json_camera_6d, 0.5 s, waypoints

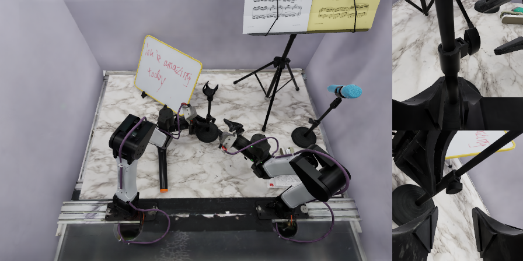R 109 -17 936, -74 -57 35, 44 -81 -39, 47. L 47 -35 1004, 97 -21 12, 24 84 -48, 16. Camera 949, -1 -50 -87
{"right": {"position": [0.109, -0.017, 0.936], "rotation": [-0.507, 0.138, -0.851, 0.441, -0.807, -0.393], "gripper": 0.047}, "left": {"position": [0.047, -0.035, 1.004], "rotation": [0.004, -0.498, -0.867, 0.239, 0.843, -0.483], "gripper": 0.016}}

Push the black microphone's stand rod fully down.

{"right": {"position": [0.111, -0.094, 0.821], "rotation": [-0.299, -0.162, -0.940, 0.388, -0.921, 0.035], "gripper": 0.024}, "left": {"position": [0.045, -0.010, 1.020], "rotation": [0.048, -0.590, -0.806, 0.217, 0.794, -0.568], "gripper": 0.000}}
